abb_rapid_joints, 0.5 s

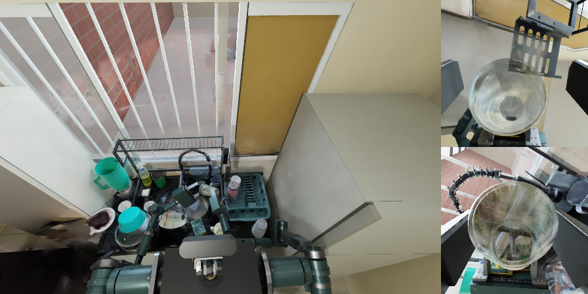R joints -65 89 9 -109 131 -83 -44, 432 -22 517, 96 21 -20, -10 -41 -91, 54. L joints -89 -94 105 -97 -103 53 -11, 495 77 473, 37 -88 31, 14 38 91, 80. Camera -73 -21 1544, 65 -4 -76, -6 -100 1
T_ROB_R: MoveAbsJ [-65.0,89.3,8.7,-108.6,131.5,-82.5,-44.1], vmax, fine, tool0;
T_ROB_R: g_MoveTo 54.0;
T_ROB_L: MoveAbsJ [-88.8,-93.9,104.7,-96.6,-103.3,53.1,-10.8], vmax, fine, tool0;
T_ROB_L: g_MoveTo 80.0;

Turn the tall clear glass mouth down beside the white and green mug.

T_ROB_R: MoveAbsJ [-63.6,89.6,8.9,-111.7,132.5,-84.9,-46.7], vmax, fine, tool0;
T_ROB_R: g_MoveTo 12.7;
T_ROB_L: MoveAbsJ [-89.6,-91.4,106.0,-99.3,-103.2,50.7,-13.8], vmax, fine, tool0;
